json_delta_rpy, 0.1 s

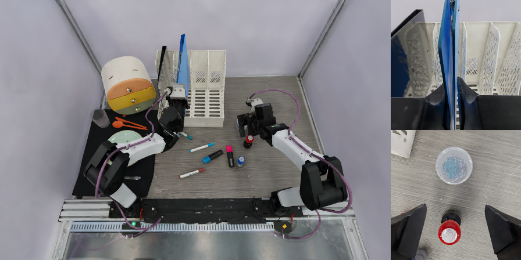R 344 -216 94, 67 17 -73, 25 -97 0, 84. L 431 90 278, 98 -6 18, -6 -100 0, 7. Camera -160 8 963, 50 3 -87, 0 -100 -3

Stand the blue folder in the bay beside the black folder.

{"right": {"grip": 0.96}, "left": {"position": {"x": 5.4, "y": 0.9, "z": -4.0}, "rotation": {"roll": 0.1, "pitch": 1.3, "yaw": 0.3}, "grip": 0.00}}
